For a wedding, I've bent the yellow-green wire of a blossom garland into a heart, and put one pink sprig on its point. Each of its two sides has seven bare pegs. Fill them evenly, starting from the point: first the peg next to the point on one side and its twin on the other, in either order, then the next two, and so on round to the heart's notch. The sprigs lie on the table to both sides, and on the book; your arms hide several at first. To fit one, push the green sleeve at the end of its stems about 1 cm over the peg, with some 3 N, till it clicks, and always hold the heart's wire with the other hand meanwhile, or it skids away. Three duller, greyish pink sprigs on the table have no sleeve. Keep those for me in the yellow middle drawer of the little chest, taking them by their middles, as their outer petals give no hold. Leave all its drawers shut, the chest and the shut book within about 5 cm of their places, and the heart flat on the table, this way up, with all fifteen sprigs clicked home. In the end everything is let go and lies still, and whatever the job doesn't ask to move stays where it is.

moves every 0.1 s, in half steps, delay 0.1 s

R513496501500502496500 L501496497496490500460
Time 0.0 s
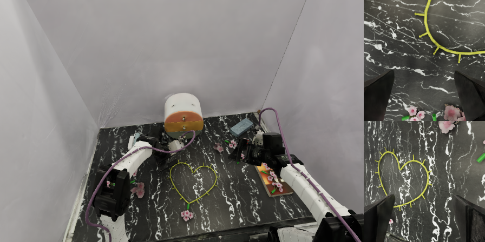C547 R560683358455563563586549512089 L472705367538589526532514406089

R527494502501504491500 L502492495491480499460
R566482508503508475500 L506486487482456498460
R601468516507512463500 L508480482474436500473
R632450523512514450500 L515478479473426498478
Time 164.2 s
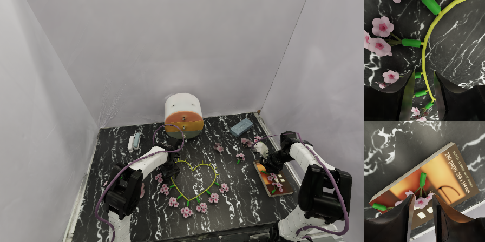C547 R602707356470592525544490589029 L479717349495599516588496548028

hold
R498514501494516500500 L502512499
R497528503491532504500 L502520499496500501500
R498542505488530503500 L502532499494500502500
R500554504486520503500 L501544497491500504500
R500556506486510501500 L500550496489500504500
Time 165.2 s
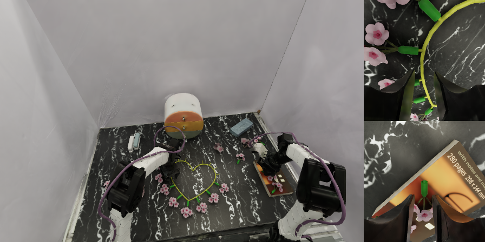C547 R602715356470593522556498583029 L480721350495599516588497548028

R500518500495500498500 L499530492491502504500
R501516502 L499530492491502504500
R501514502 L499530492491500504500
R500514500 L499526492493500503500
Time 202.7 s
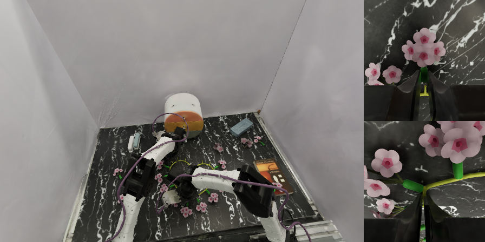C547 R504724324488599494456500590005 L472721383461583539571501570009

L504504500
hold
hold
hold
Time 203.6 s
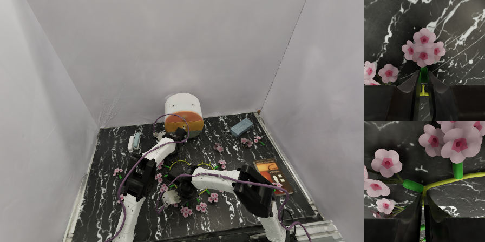C547 R504724324488599494456500590005 L473721383461583539571500570009

L514512471485500489492
L514512471485500489492
L514510471485500489492
L516510470484500487492
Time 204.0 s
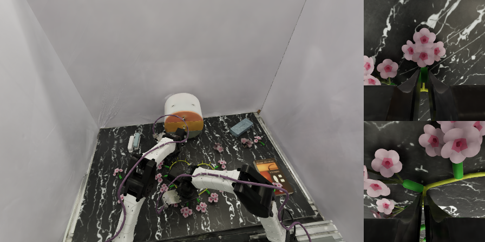C547 R504724324488599494456500590005 L474722381464586536570499571009

L516510470484502487492
R481516518509494507497 L526512453477506485492
R464530538518490512497 L534512435469508482492
R436522566531486524497 L547516408457512478492
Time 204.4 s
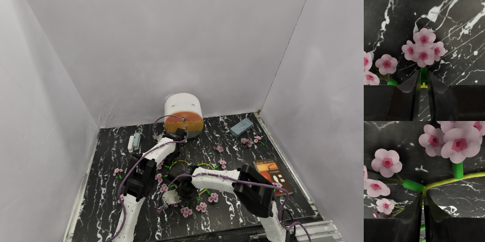C547 R504724324488599494456500590005 L475723380466588534570499571009

R408514593544482536497 L561520383446514472492
R399508598549482541497 L564520374441514472492
R391504606552480544497 L567522366438516469492
R391506606552482544497 L565522366439516471492
R392506603549482543496 L562520374442516473492
R415514583539486534496 L553518395453514478492
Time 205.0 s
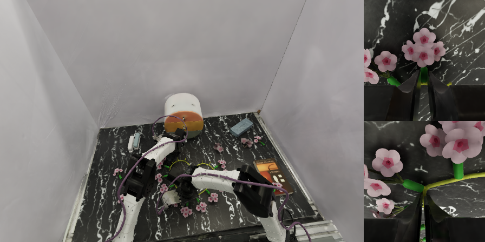C547 R504725324488599494455500589005 L476723379468589533570499572009

R434520563529490525497 L545516418462512481492
R452524547521492520496 L534512435471512486492
R468528532513494512496 L528508452478510489492
R478526521510496509496 L523506465484508491492
R489526511504498505496 L517502478489508494492
R495520504501500502496 L511502485494506496492
R500514500500502500496 L508502493497506499492
R502506499 L506502493497506499492
R501498497 L502504495
L504504494
L504504494
L504504494
L504502494
L504504494
L504502494
L504502494
L504502494
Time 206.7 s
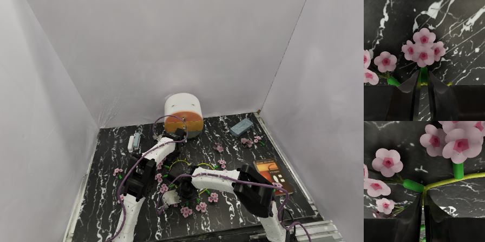C547 R504725324488599494455500589005 L476723379468589533571499570009

L502502495
L502502495
L502502495
L502502495
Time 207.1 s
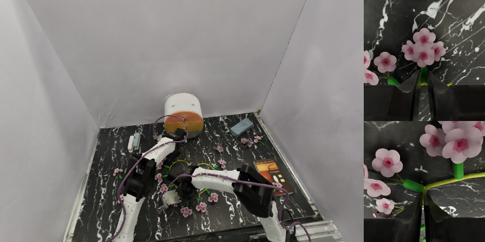C547 R504725324488599494455500589005 L476723379469589533572499570009

L502502495
L504502494497498499514
L502502493498498501514
L503498492498498501512
L499492496
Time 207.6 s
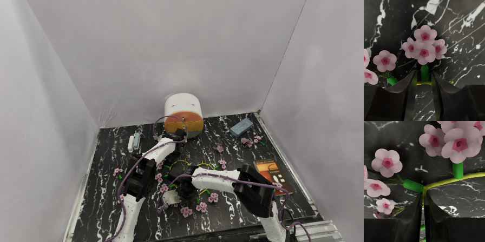C547 R504725324488599494456500590005 L477724378470590532572499569021

L500478500504498500500
L501462504508498499500
L500426504516498496508
L494392507521498494508
L464372497519500494505
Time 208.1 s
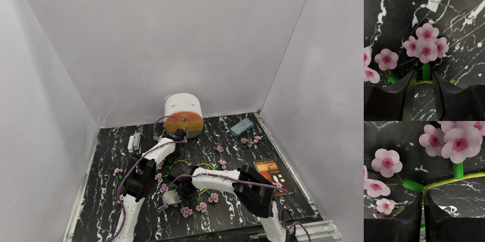C547 R504725324488599494456500590005 L477723377471590532572499569026

L434360492519500494500
L385380477514504499500
L343408468509504501500
L321438468506506504500
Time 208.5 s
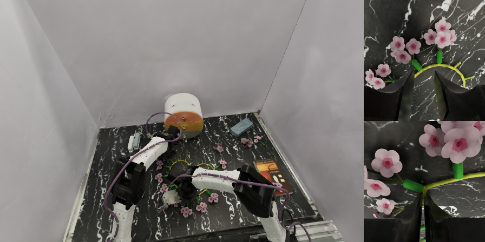C547 R504725324488599494456500590005 L468710371475591533573495568029

L324452475508510503500
L333456480510514503500
L337456481512516502500
L338456483514518503500
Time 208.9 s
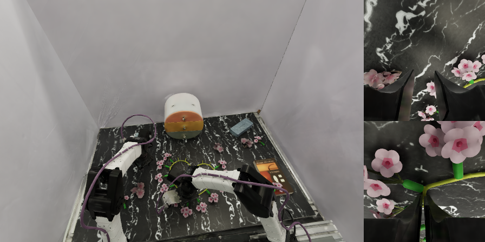C547 R504725324488599494456500590005 L440709360476593527572499569029

L338456483515518505500
L358478490513520506500
L376498497512520508500
L416522512512520508500
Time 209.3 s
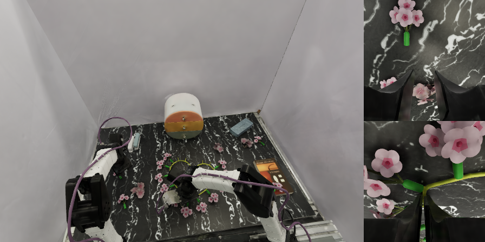C547 R504725324488599494456500590005 L416709353479594526574498567029

L444532522512518508500
L468526534513514510500
L476520537513508510500
L477506535513504510500
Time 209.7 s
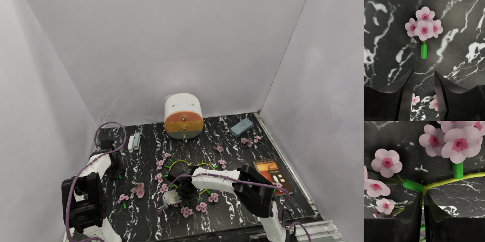C547 R504725324488599494456500590005 L410716351482595527579498561029

L478492532512500508500
L478486530512500508500
L479486528510500509500
L478486526510498509500
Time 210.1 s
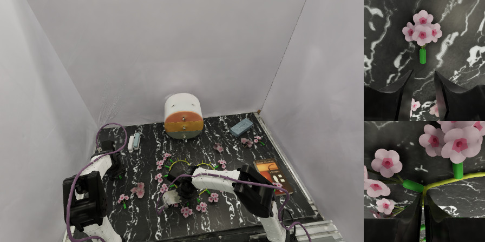C547 R504725324488599494456500590005 L410717352482594528580497560029

L478486526510498509500
L481486523509498507500
L481486518507498506500
L484488515505498507500
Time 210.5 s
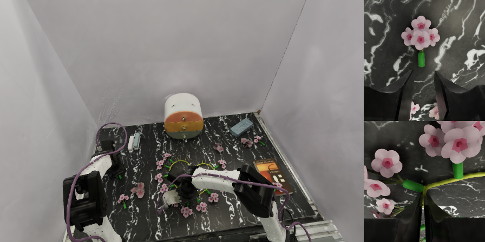C547 R504725324488599494456500590005 L410717353481593531580497559029

L487490510504498505500
L491492506
L498496501
hold
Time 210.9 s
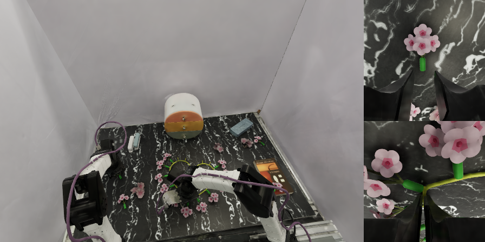C547 R504725324488599495456500590005 L408716355479592532580497560029

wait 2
L500508500497500499500
L498518501496500500500
L497530499493500498500
L499542496490500497500
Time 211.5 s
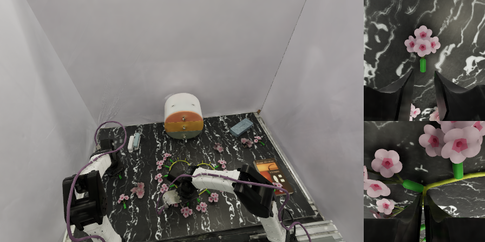C547 R504725324488599495456500590005 L408717355478592532580498560029

L499540498490500497500
L500534500493500498500
L499522503
L499512503
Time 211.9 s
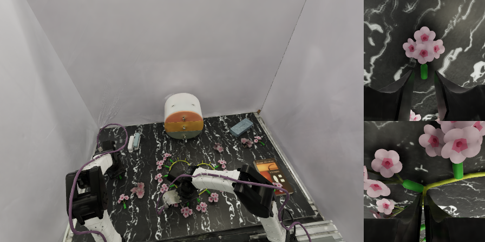C547 R504725324488599495456500590005 L408722355480594527580500560029

L500506500
L500506500
L499506498
L501506497
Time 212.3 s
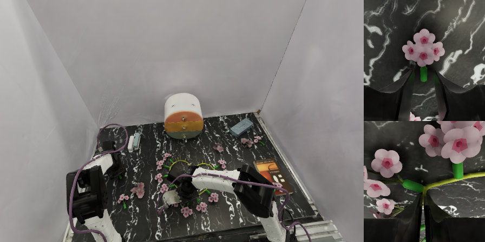C547 R504725324488599495456500590005 L407723355479594528580500560029

L501506497
L500504496
L500504496499500498471
L501502497499500498471
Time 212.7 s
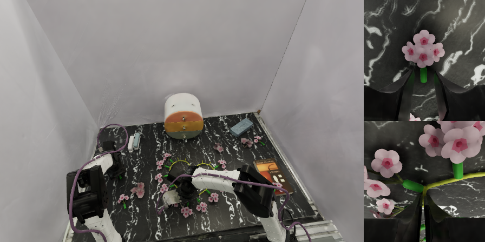C547 R504725324488599495456500590005 L407723355479594528580500560023

L501502497499500498483
L503502497499500498492
L503502497499500498492
L503502497499500498492
L503502497
L503502497
L503502497
L503502497
L503502497
L503502497
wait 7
L500486500503500501492
L500470504508500503492
L503430512517500506492
L506390521529502508492
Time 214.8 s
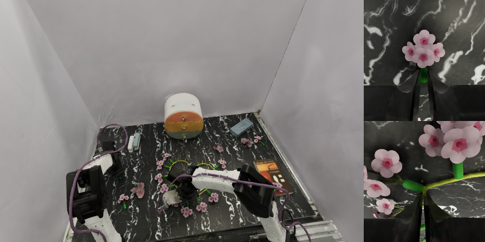C547 R504725324488599495456500590005 L407723355480594528580499560009

L533366530532506509492
L561362534530512510492
L609394547521518509492
L640424561516520509492
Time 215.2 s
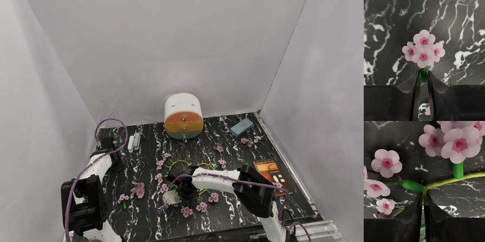C547 R504725324488599495456500590005 L412709358479589539583495556009

L654446572514518509492
L651462578517514510492
L646476582515510511492
L645484582515508511492
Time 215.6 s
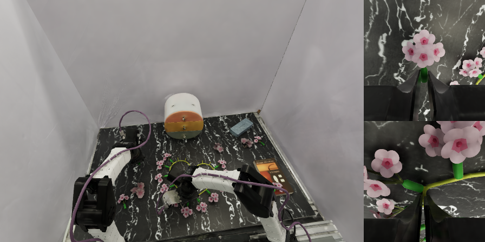C547 R504725324488599495456500590005 L438703367484586548591494541009

L644480587518506512492
L646474586520508513492
L638474581520506513492
L629476576518506512492
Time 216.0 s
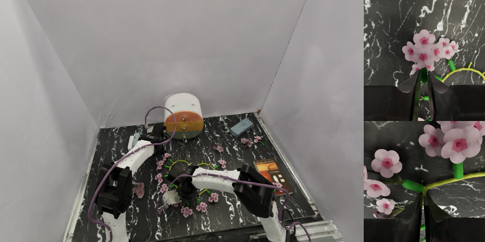C547 R504725324488599495456500590005 L464704379486583553595496530009

L607488563518504512492
L586496554515504511492
L553518535513502512492
L528532528513500510492
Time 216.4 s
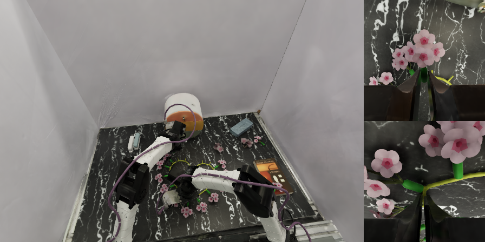C547 R504725324488599495456500590005 L482707387487580558597499523009

L511538522514498507492
L505542524515496505492
L506534521514498503492
L509524522512498504492
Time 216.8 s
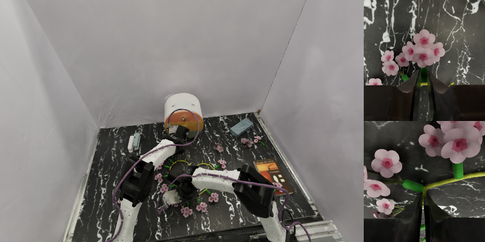C547 R504725324488599495456500590005 L483715387486580558597501522009

L510510520512498502492
L510502520512498502492
L510500513509498501492
L508502510507498502492
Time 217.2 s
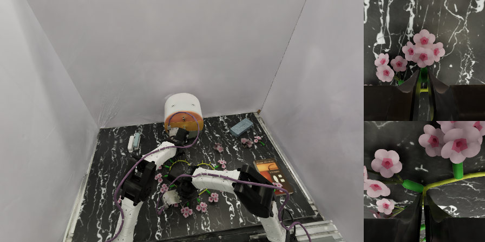C547 R504725324488599495456500590005 L484719388486580559597501522009

L508500510507498502492
L509498512507498502492
L509498512507498502492
L509496512509498501492
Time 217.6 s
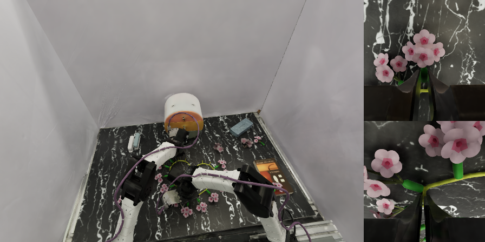C547 R504725324488599495456500590005 L484720388486580559597501522009

L510494513509498501492
L509494512507498502492
L506494509505498502492
L502494506
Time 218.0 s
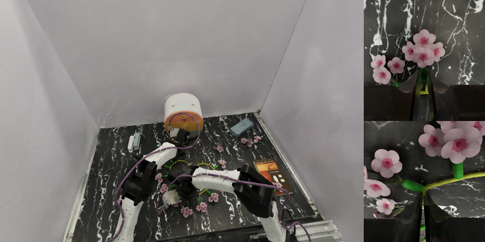C547 R504725324488599495456500590005 L484720388486579560598501522009

L501490508
L499486509
L501488508
L502490506
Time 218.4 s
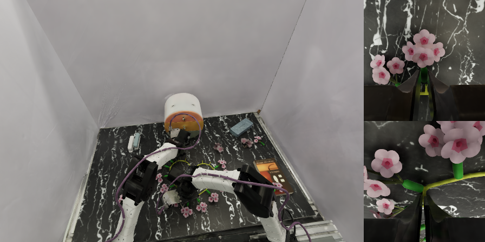C547 R504725324488599495456500590005 L484720389484578560597502523009

L501494504
hold
hold
hold
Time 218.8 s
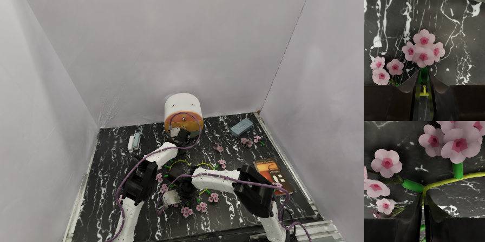C547 R504725324488599495456500590005 L485719389485578561597501523009

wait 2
L500508485492500497492
L504516473486498493492
L505518468484500491492
L506518465482500492492
L506518467483502494492
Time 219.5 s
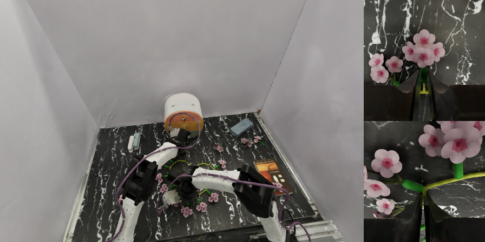C547 R504725324488599495456500590005 L485720388485579559597500524009

L504518466483502494492
L505516468483502494492
L506516465483502494492
R494516524509502501497 L509524441472506494492
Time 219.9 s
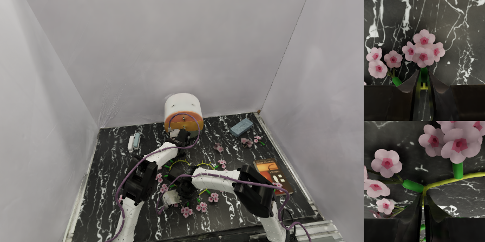C547 R504725324488599495456500590005 L486721386486582556597499525009

R490532545518502502497 L508534417462510496492
R476526574532502509497 L508544385447514497492
R460518600545502515497 L509554354433518499492
R455516608550504517497 L509556344428518498492
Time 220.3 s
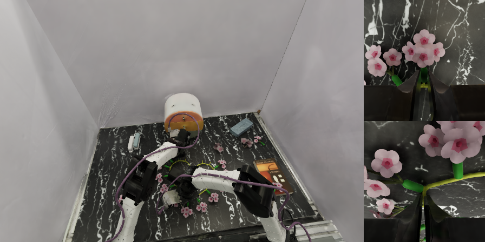C547 R504725324488599495456500590005 L486721385487583555597498526009

R451512616552504518497 L509558337426520499492
R453512615552504518497 L508556342429518500492
R453512614550504519497 L509556344431518499492
R463518592540502514497 L508550370442516499492
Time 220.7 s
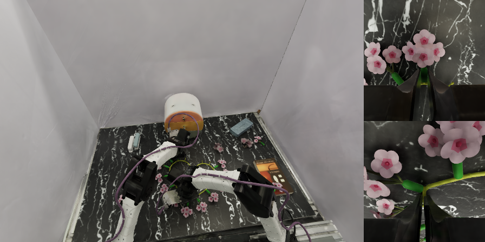C547 R504725324489599495455499589005 L485721385487584553597498526009

R473524569530502510497 L509542398454514499492
R479526551522500506497 L508536417463514500492
R488530535514500503497 L508528439474512500492
R493528524507500502497 L508522454481510501492
R498526512502500499496 L507516469487508501492
R500520504500500500497 L505512479492508501492
R501514497497500499497 L502512484496506501492
R499506498498500501497 L504510488496506501492
R499500496 L503510490498506501492
L503510490
L503510490498506501492
L503510490
L503510490498506501492
L503510490498506501492
L503510490498506501492
L503508490
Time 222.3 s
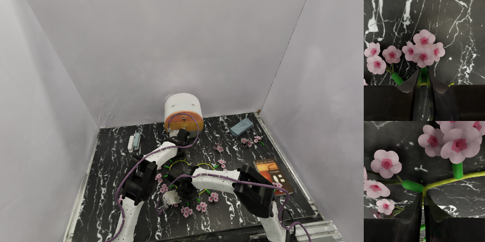C547 R504725324489599495455499589005 L485721385488584553597498525009

L503508490
L503508490
L501508491
L501508491
